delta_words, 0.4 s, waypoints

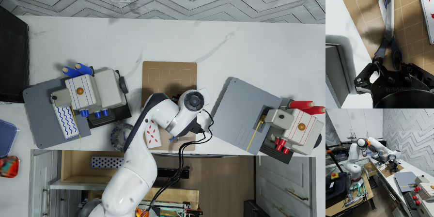R 106 1134 52, 0 100 0, -93 0 38, 52. Camera 1147, 0 100 3, 100 0 0

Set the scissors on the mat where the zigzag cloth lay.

R left 1 near 2 tipaway 0 open 15
